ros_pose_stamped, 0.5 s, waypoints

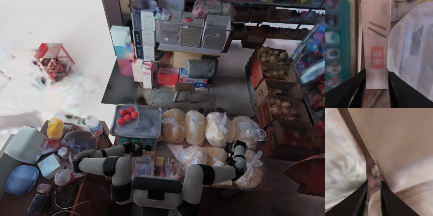R 401 -520 30, 24 -5 -97, 32 95 3, 20. L 315 154 30, 3 -26 -97, -100 -10 0, 33. Camera -113 -14 1318, 55 3 -83, 8 -100 2
right_pose: {position: {x: 0.4013, y: -0.5205, z: 0.0304}, orientation: {x: 0.160, y: 0.979, z: -0.006, w: 0.122}}
right_gripper: {position: 0.0196}
left_pose: {position: {x: 0.3146, y: 0.1538, z: 0.0297}, orientation: {x: 0.734, y: -0.667, z: 0.097, w: 0.087}}
left_gripper: {position: 0.0331}

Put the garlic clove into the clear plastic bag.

right_pose: {position: {x: 0.3966, y: -0.5150, z: 0.0110}, orientation: {x: 0.160, y: 0.980, z: 0.001, w: 0.117}}
right_gripper: {position: 0.0208}
left_pose: {position: {x: 0.3140, y: 0.1557, z: 0.0289}, orientation: {x: 0.736, y: -0.665, z: 0.094, w: 0.085}}
left_gripper: {position: 0.0279}
